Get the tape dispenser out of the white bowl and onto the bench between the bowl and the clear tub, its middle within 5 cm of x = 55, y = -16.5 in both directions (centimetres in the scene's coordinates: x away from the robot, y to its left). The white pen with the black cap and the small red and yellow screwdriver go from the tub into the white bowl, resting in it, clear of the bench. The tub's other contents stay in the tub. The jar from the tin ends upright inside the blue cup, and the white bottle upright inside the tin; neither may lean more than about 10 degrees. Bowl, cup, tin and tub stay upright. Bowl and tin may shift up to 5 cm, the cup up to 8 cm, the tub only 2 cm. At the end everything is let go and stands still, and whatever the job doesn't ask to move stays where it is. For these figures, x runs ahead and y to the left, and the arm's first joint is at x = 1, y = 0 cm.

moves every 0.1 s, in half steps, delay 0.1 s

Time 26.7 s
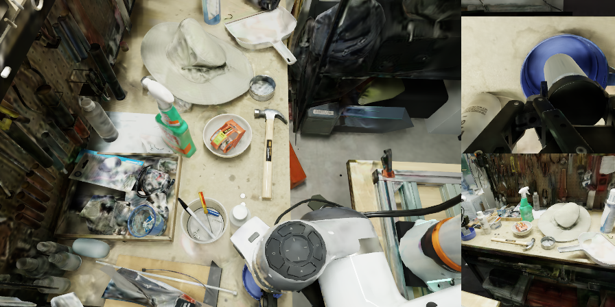C564 R515683261500600500494499400049e612551278

R500500502500500498540
R500500500500500498532
R500502500500500498522
R500500500500500498512
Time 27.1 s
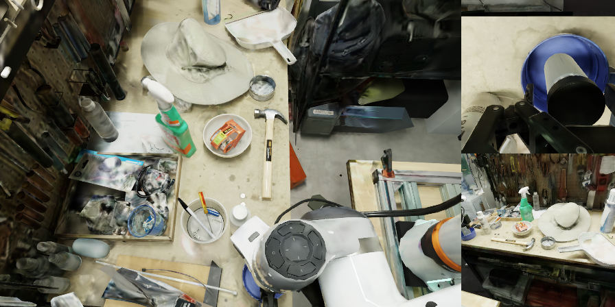C564 R515683261500600500494499400086e612551278

hold
hold
hold
hold
hold
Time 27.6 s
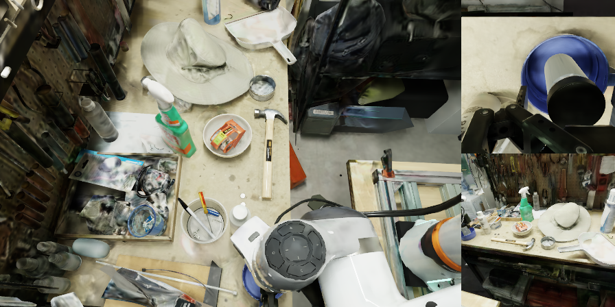C564 R515683261500600500494500400088e612551278

hold
hold
hold
R498474500
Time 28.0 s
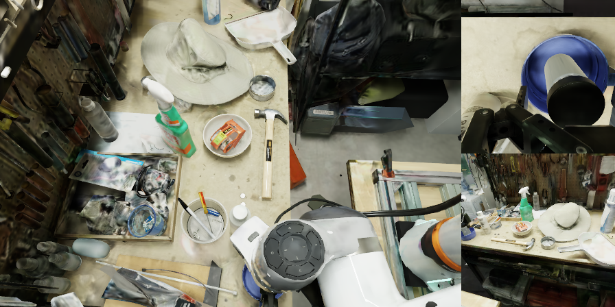C564 R515683261500600500494500400088e612551278

R500446500
R498406500
R500376500
R500360510
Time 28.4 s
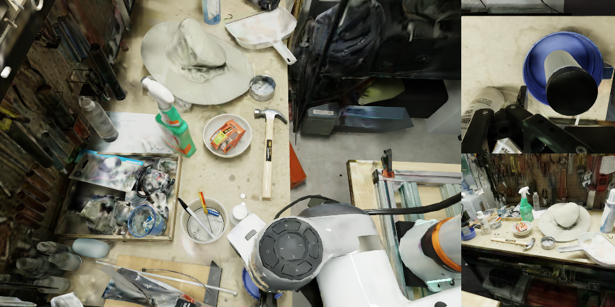C564 R514676262502600500494500400088e615550279

R498356520
R488388545
R478424565
R474458572
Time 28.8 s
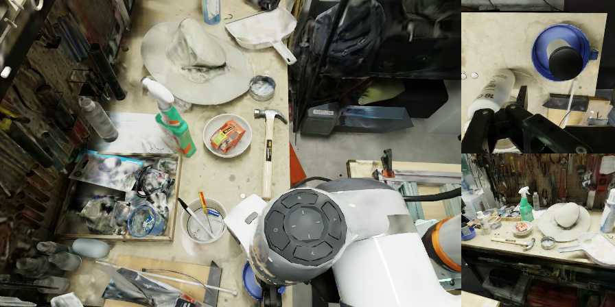C564 R513656265500600500494500400088e624549280

R468482581
R464492582
R461498578
R467502558
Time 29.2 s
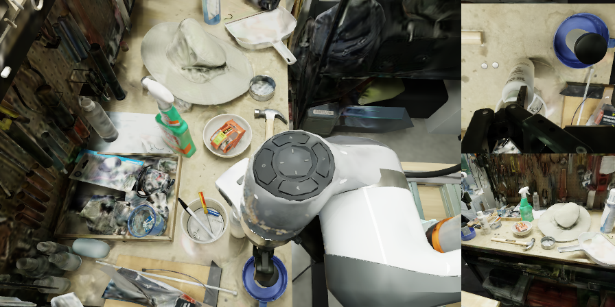C564 R509651276500600499494499400088e624549281

R469502551
R472502543
R475502542
R479502541
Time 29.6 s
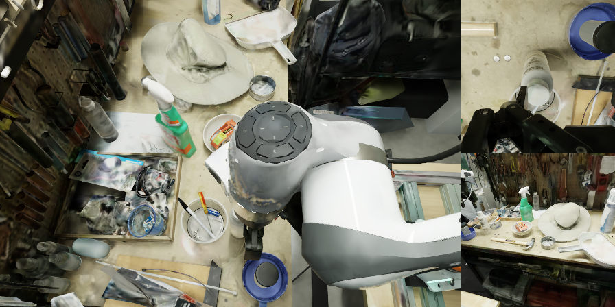C564 R505650284500600499494499400088e620550282

R482502535
R483502531
R484502527
R486502528
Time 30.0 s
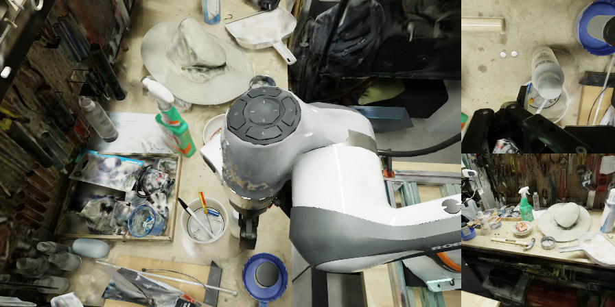C564 R503650287500600499494499400088e619550282

R486502528
R486504526
R490504520
R492504517
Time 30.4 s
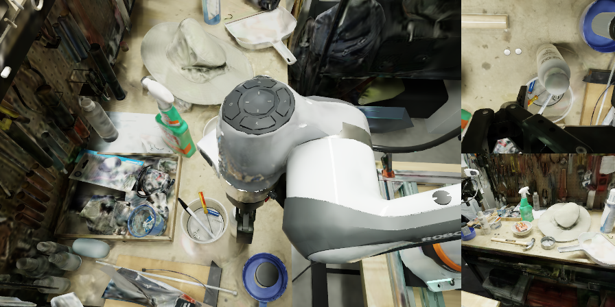C564 R502650289500600499494499400088e618550282

R493504513
R494504511
R494504511
R496504511
R496504511
R496504509
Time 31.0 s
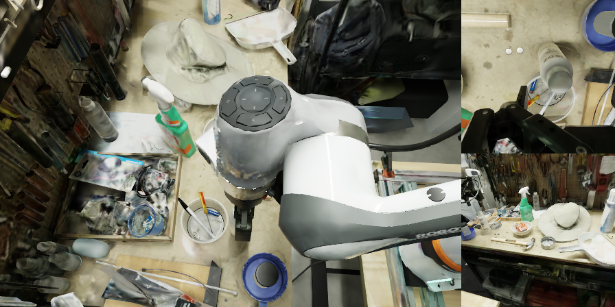C564 R502650291500600499493499400088e617550282

R497502505
hold
hold
hold
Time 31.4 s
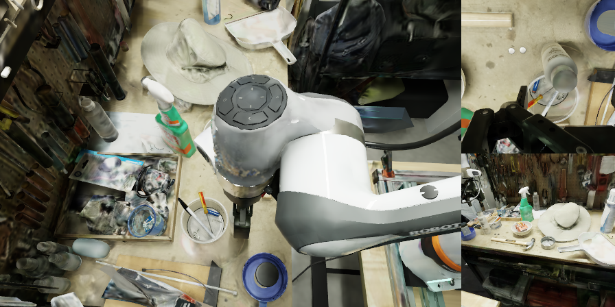C564 R501650292501600499494499400088e616550283

hold
hold
hold
hold
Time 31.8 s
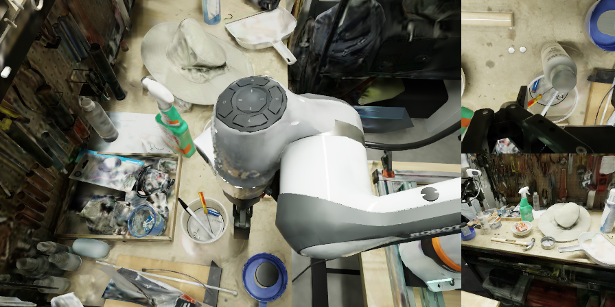C564 R501650291501600500494500400088e615550283

R497528497
R493556494
R493584494
R493606494
R497586497
R498576498
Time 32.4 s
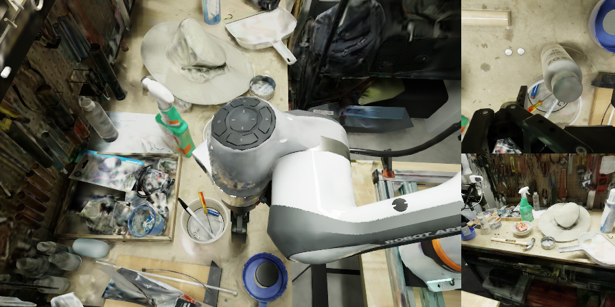C564 R500660291502600500495500400088e611551283

R500566498
R500558498
R503552497
R503536497
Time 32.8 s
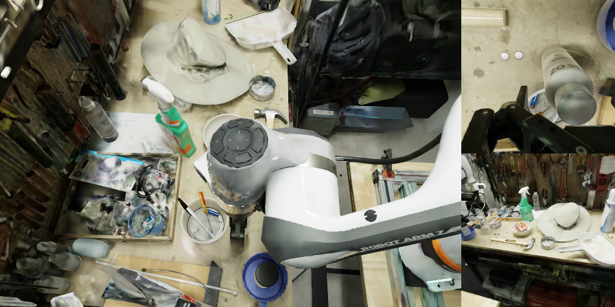C564 R500670291502600500495500400088e606552283

R503522497
R503512497499502506460
R503506497499502506460
R505504497499502504460
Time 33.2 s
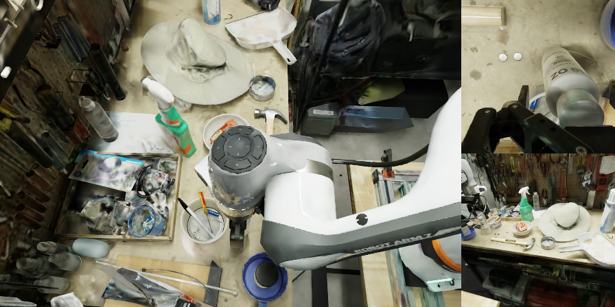C564 R500673291501600501495501400081e605552283

R507502497498502502460
R505498497498502502460
R505496497498502502460
R502494498498502502460
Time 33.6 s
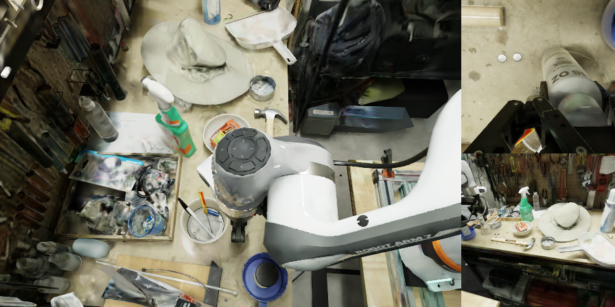C564 R500674291500600501494501400049e605552283

R502494498498500500460
R500496498498500500460
R498496500
R498496500
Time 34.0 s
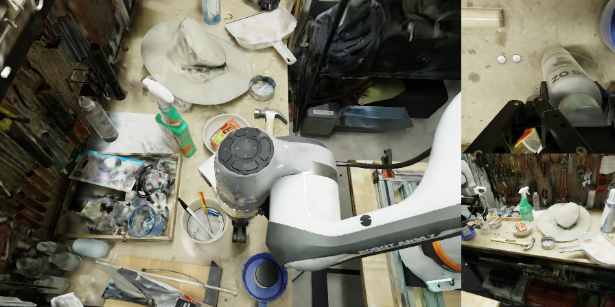C564 R500674291500600500494500400049e606552283

hold
hold
R500476502
R500454502
R500418502
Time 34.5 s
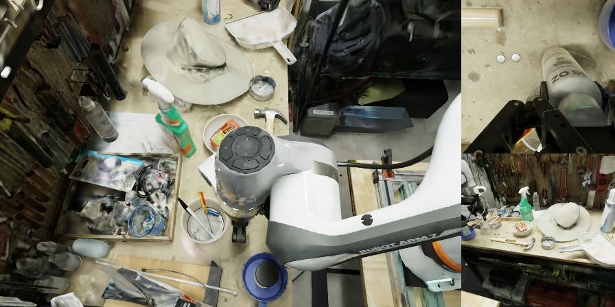C564 R500673290500600500493500400049e607552283

R500390502
R500410502
R500442502
R502476500
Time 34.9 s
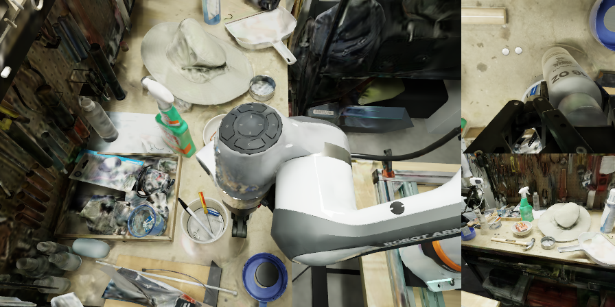C564 R500660291498600499493499400049e612551283

hold
R498504502
R494504501
R491502502
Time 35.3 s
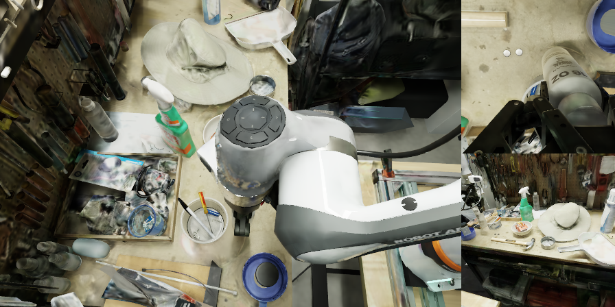C564 R501658290500600499494499400049e614550283

R493502503
R495500503
hold
hold
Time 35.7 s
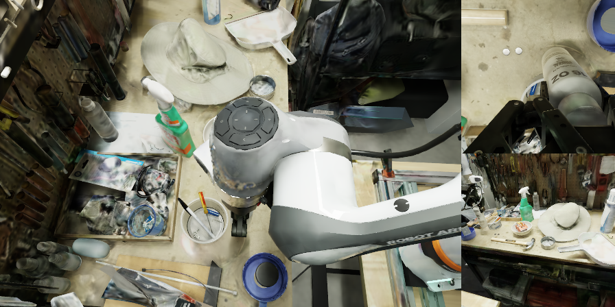C564 R500659290501600499494499400049e612551282

hold
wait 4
R510494529
R516488559
R518486567
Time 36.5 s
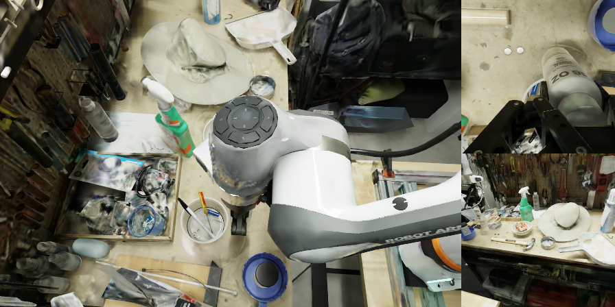C564 R500658292501600499494499400049e612551283

R524482581
R525478585
R526478589
R521482566
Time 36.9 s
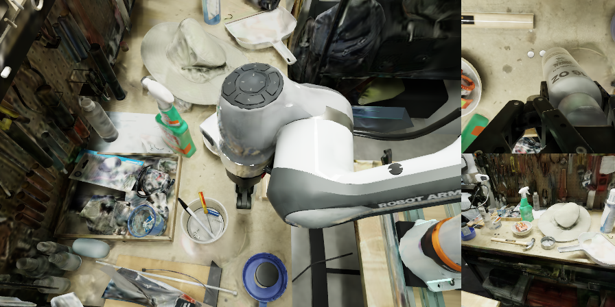C564 R503657304501600500494500400049e614550284

R520482568
R522484570
R521482582
R519486565
